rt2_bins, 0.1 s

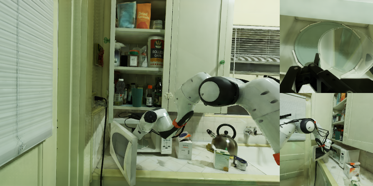R 821 105 170, 81 -20 -55, -23 -97 3, 81. Camera -80 524 511, 91 -41 -4, -41 -91 4

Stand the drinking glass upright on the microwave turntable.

0 136 126 125 128 128 128 139
